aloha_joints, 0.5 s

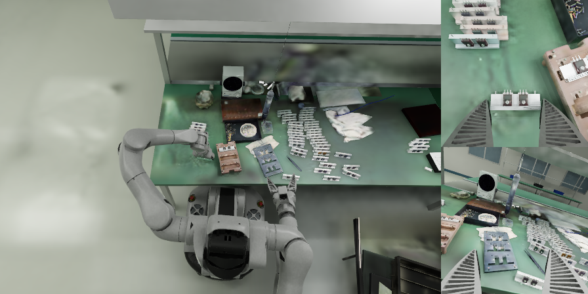R joints -154 7 5 -166 -20 -23 17, 365 -262 179, 93 -1 -37, 11 -95 30, 119. L joints -23 41 133 -107 -151 19 46, 525 151 28, 26 -2 -96, -7 -100 0, 91. Camera -188 24 1378, 51 2 -86, 8 -100 2
[-0.404, 0.723, 2.325, -1.864, -2.640, 0.323, 0.804, 0.76, -2.694, 0.118, 0.094, -2.905, -0.357, -0.407, 0.302, 0.99]

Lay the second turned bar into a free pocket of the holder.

[-0.408, 0.724, 2.323, -1.866, -2.643, 0.325, 0.805, 0.70, -2.694, 0.118, 0.094, -2.905, -0.357, -0.407, 0.302, 0.99]
